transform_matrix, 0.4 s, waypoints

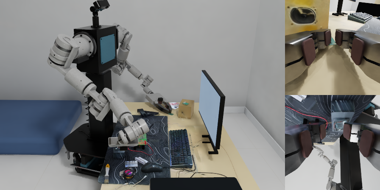R 332 -339 101, -35 74 -57, -91 -41 3, 52. L 423 434 19, 76 -61 -24, -60 -79 9, 23. Camera 940 -1678 962, -32 88 -34, 94 34 0
right matrix: 0.210 -0.914 -0.348 0.332 -0.533 -0.405 0.743 -0.339 -0.820 0.030 -0.572 0.101; gripper: 0.052
left matrix: 0.239 -0.604 0.760 0.423 -0.076 -0.792 -0.605 0.434 0.968 0.087 -0.235 0.019; gripper: 0.023

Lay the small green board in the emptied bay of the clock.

right matrix: 0.210 -0.914 -0.348 0.332 -0.533 -0.405 0.743 -0.339 -0.820 0.029 -0.572 0.101; gripper: 0.051
left matrix: 0.238 -0.653 0.719 0.412 -0.100 -0.753 -0.651 0.449 0.966 0.083 -0.244 0.017; gripper: 0.024
